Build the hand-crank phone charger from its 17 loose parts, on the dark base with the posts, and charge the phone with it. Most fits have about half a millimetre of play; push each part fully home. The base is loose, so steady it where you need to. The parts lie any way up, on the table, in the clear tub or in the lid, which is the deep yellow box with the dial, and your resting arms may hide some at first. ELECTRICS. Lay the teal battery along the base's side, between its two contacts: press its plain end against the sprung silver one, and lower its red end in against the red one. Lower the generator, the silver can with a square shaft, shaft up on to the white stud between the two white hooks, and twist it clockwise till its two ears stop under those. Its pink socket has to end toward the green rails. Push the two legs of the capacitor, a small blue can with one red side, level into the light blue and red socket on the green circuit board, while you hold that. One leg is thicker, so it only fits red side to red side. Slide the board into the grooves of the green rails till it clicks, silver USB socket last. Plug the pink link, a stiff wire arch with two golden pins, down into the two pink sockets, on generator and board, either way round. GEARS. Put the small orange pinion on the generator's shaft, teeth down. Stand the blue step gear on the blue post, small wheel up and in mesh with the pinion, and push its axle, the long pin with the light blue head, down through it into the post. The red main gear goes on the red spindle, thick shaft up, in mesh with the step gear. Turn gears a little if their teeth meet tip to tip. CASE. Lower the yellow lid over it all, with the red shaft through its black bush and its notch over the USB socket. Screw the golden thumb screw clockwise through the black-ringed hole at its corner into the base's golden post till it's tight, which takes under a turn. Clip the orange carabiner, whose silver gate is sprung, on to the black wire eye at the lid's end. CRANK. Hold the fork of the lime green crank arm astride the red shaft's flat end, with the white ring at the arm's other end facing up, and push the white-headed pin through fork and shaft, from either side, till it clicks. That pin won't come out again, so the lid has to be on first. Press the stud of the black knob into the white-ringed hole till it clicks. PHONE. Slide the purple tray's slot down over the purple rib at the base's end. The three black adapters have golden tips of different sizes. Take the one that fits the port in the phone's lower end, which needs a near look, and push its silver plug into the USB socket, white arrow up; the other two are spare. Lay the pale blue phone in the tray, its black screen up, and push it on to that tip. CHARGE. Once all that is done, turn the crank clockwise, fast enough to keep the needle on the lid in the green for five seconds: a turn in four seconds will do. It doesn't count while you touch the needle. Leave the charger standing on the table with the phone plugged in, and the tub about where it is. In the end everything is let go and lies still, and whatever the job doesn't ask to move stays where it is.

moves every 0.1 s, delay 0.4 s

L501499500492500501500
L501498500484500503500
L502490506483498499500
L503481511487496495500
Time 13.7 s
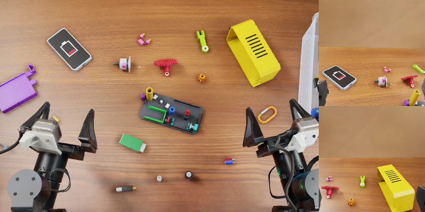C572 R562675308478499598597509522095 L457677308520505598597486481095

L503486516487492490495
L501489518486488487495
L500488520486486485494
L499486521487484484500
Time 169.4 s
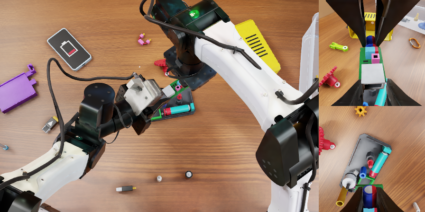C572 R519691328502600504559502419013 L508692320579536551554499416021

R491501493498498502490 L502494502
R491502493498498502490 L502495502
R491502493498498502490 L502495502
R491502493497498502490 L502495501
R491502493497498502490 L501495501
R491502493497498502490 L501496501
R490502494498498502490 L501496501
R490502494498499502490 L501496501
R491502494497499503490 L501496501
R491502494497499503490 L501496501
R491502494497498503490 L501496501
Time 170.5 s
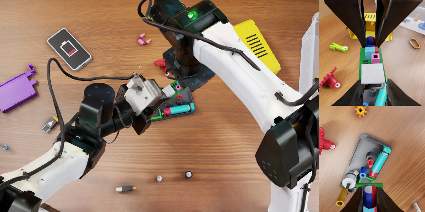C572 R519690328503600505558502419013 L508692320579535551554499416021

R496501498499499501490 L501496501
R501500501500500500490 L501496501
L501496501
L501496501
L501497501
L501497501
L500497501
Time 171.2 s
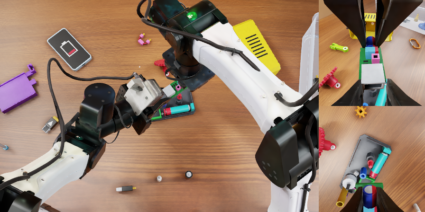C572 R519690328504600505558502419013 L508691320579535551554500416021

R500501500500500500514 L500497501
R500501500500500500505 L500497501
L501497501
R503501502 L499503498
R504501503 L499503498
R504501503 L499503498
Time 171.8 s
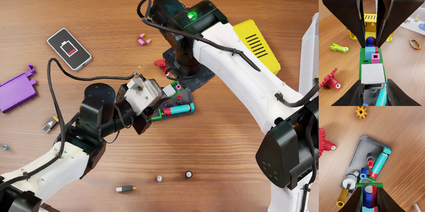C572 R519690327503600505558502419018 L508691321579534551555500416021

R504501503 L499503498
R503501502 L499503498
R503501502 L499503498
R503489502 L499503498
R503477501 L499502498
R501478504 L498503499
R498486508 L496505502
R499495507 L496506502499498502490
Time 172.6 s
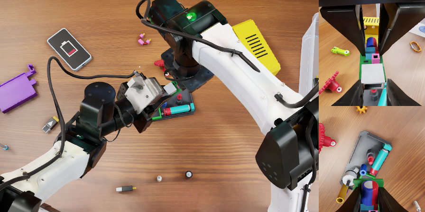C572 R518690327502600504559502419018 L509690321579533551554501416021

R499497506 L498506501
R499497506 L498505500
R499497506 L499505499
R499498505 L499505499
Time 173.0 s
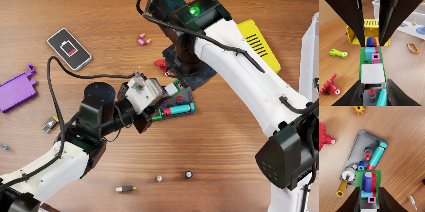C572 R519685326503600504559501419018 L509689320580532551553501415021

R500500503 L499504499
R501501502 L500504499
L500503499
L500503499
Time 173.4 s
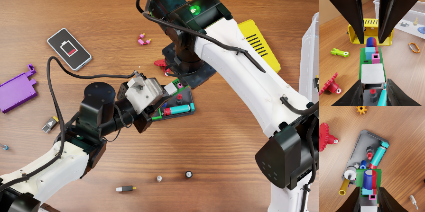C572 R518684327502600505559503419018 L509689321579533551554501416021

L500503499
L500502499
hold
hold
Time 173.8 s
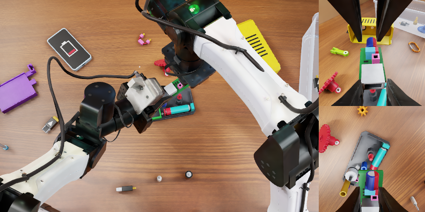C572 R519684327503600505559502419018 L509690321579533551554501416021

hold
R496491496497503502514 L489501500498504506490
R493482493495505504514 L478501501497508512490
R492500495497505505507 L478487505502511512490
R492522496498504505500 L486469508510514508490
R497540492496503503500 L490471505511515507490
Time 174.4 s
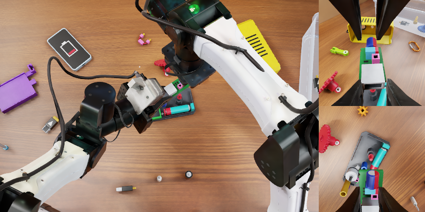C572 R519683327504600505559502419021 L508692320579537550554499416021

R501527488496502502500 L495476504510512504490
R501524489497501502500 L490479501509513500490
R499527492499501503500 L483482497505515497490
R499534491498501503500 L477485494503517495490
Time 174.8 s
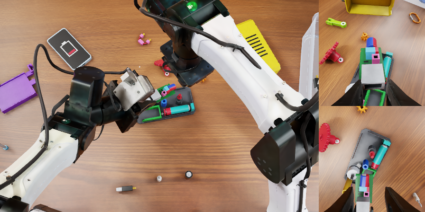C572 R517686327502600503556501417031 L499696319574555539548497413021

R500524490498501502500 L487483497506516494490
R500525490498501503500 L485486495507519492490
R499532492498502503500 L479490491505522491490
R501527490497501502500 L482490496508519491490
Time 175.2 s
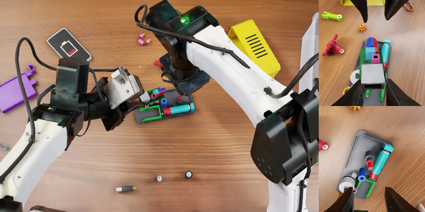C572 R517698326503600501555499417031 L492696318575559530540496408021

R501521490497501501500 L488498501515514489490
R501519491497501501500 L490508500515509488490
R501520491496501501500 L487521494509505487490
R501517491496501501500 L493517491506504489490
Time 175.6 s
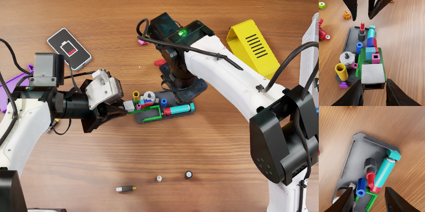C572 R517707326502600501555500416031 L483697313580558513527485405021

R500517492497500501500 L495520494506503489490
R499516494 L495522498507502488490
R499516495498501501500 L493528498506500487490
R499515494 L496518498506500490490
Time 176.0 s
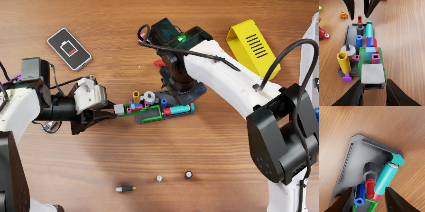C572 R517711326501600502554501416031 L478703312585551511518490402021

R501512492497500501500 L499512500506500491490
R502510492497500501500 L501510502506500492490
R502508492497500501500 L501512501504499493490
R501508492497500501500 L501510501504499494490
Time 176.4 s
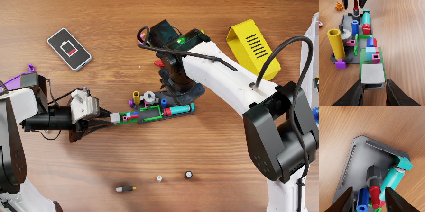C572 R516714327501600503554502416031 L475713311589543510516490402021

R501507492497500501500 L501506501502499494490
R500505493 L504502502502499495490
R499503496 L506499505503499496490
R499501498 L508497506503499496490
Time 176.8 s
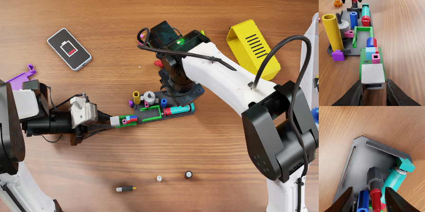C572 R516715327500600503554502416031 L475719311591540511515494401021

L509497504500499495490
L511496503499500495490
L509497501498500496490
L507497499497499496490
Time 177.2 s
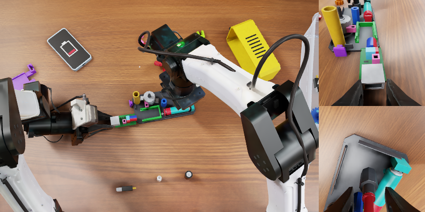C572 R517717325500600500554500416031 L475722312591539513515498401021

L505497499497499496490
L505496498497499496490
L505496498498500496490
L505496498498500496490
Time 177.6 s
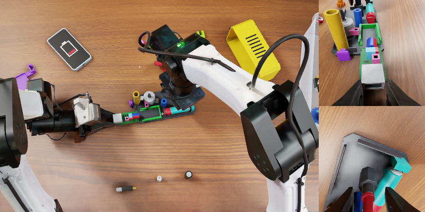C572 R516717325500600500554500416031 L476722314591538513514500401021

L504497499499500496490
L503498499499499497490
L502499499
hold
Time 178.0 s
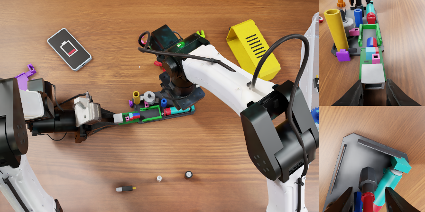C572 R516717325500600500554500416031 L477722313592538513515499401021

hold
hold
hold
hold
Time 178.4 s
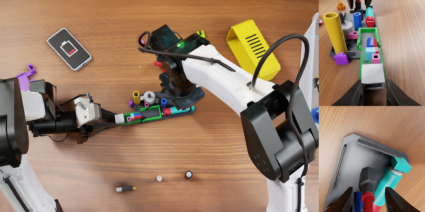C572 R516717325500600500554500416031 L478721313593535513515497401021

R500499500500500500469
R500499500500500500469
R500500500500500500490
R501500499500500499490
R501500499500500499490
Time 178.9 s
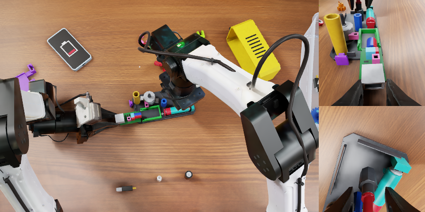C572 R516717325499600500554501416021 L478721313593535514516497401021

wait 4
L499499505502501501490
L498498510503501502490
L500498508503501502490
L502498504503501502490
L504500501
L504500501500500501490
L505500501
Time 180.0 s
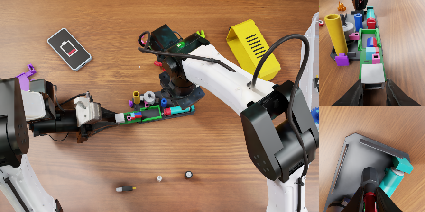C572 R516717325499600501554501416012 L478721314593535514515498401021

L506500501
L504499500
L505499500
L506499500
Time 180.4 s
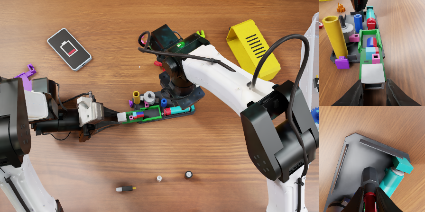C572 R516717325499600501554501416012 L479722314593535513514500401021

L505499500
L502499499
hold
hold
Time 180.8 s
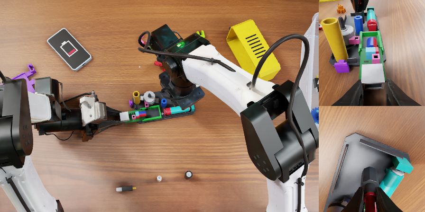C572 R516717325499600501554501416012 L481722315593535514514500401021

hold
L506500500
L511501502
L514500502
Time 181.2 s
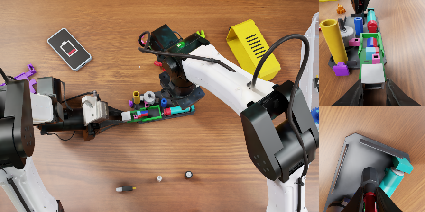C572 R516717325499600501554501416012 L482722315593535514515499401021

L516500502497499501490
L516500502497499501490
L516500502497500501490
L513500502497500501490
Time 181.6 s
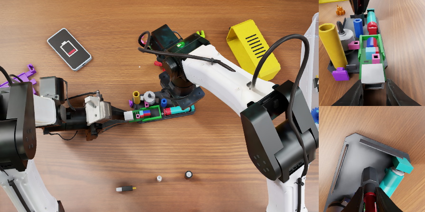C572 R516717325499600501554501416012 L484722315593535514515501401021

R498500500500500501490 L508499501497500500490
R495501499499499502490 L506498499498501499490
R494502498 L504497499
R492502497499499503490 L505496499501502498490
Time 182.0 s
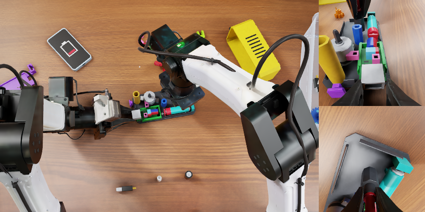C572 R516717325499600501554501416012 L489721316592536514515501401021

R489503496498499504490 L506495498501503498490
R489503495498499504490 L506495498501503498490
R489503496498499504490 L506495499501503498490
R489503496498499504490 L506495499501503498490
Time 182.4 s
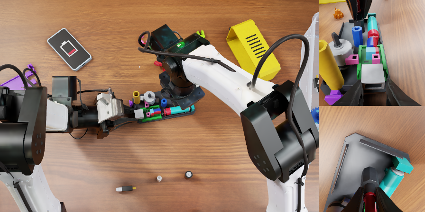C572 R516717325499600501554501416012 L490721316592536514515500401021

R489503496498499504490 L506494499501503498490
R489503496498499504490 L506495498501503498490
R489503496498499504490 L506495499501503498490
R489503496498499504490 L506495499501503498490
R490503496498499504490 L506495499501503498490
R491503496498499503490 L506495499501503498490
R491503496498499503490 L503498499501501499490
R491503496498499503490 L500501499500500501490
R491503496498499503490
R490503496498499503490
R491503496498499503490
R491503496498499503490
R491503496498499503490 L500501499500500500514
R491503496498499503490 L500501499500500500509
R491503496498499503490 L500501499500500500507
R491503496498499503490 L497500502
R490503496498499503490 L497500503
R490503496498499503490 L497500503
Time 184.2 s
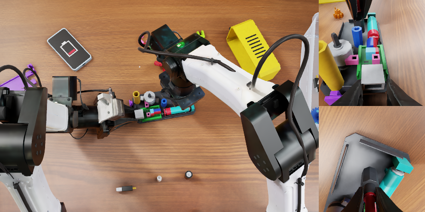C572 R516717325499600501554501416012 L491721316592537513515500401027

R491503496498499503490 L497500502
R498499500500500501490 L498500502
R506495503501501499490
R505495503501501500520 L489493501
R504496503501501500520 L482487500
R504495503501501500515 L484485503504500500500
R503495503 L493487507509502500500
R503495503 L498490508508502499500
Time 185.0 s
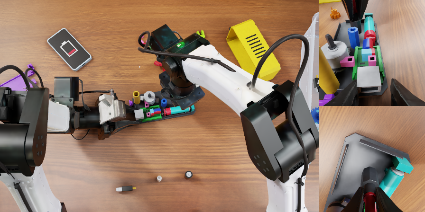C572 R516717325499600501554501416014 L491722315592537513514498401030

R502488505 L499493507506501499500
R501482506502499501500 L500493507504501499500
R498478508503499502500 L500494506503501499500
R496475511505499503500 L500494506503501499500
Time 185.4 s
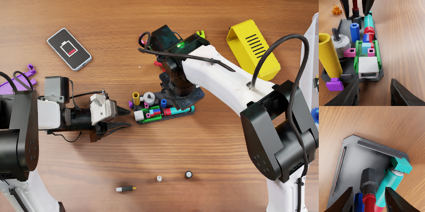C572 R516717325499600501553501415031 L486720314592538513516495401030

R495474512505499503500 L500495505503500500500
R496475509504499502500 L500497503
R497476506503499502500 L500498502
R498476504503499502500
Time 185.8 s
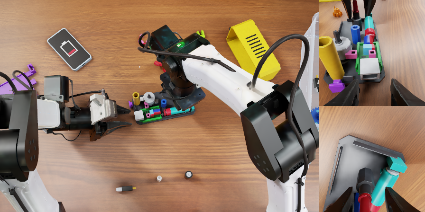C572 R517716324500600499553499415031 L486719314592537513515497401030

R498476504503499502500
R497478506503499502500
R496481508504499503500
R496483508504499503500
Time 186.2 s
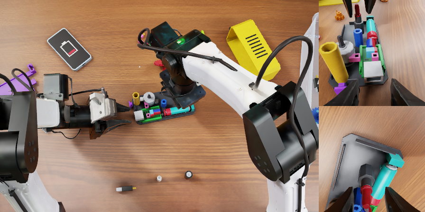C572 R517714324501600499553498415031 L486718315592537513515499401030

R496484508504499503500
R496484508504499503500
R496484507504499503500
R497486506503499502500
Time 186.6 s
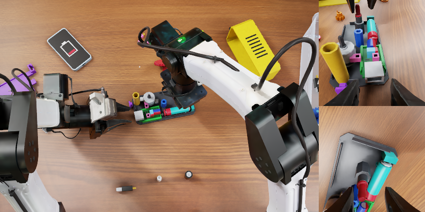C572 R518712324502600498553497415031 L486718315592537514515500401030

R498491504
R499497502
hold
hold
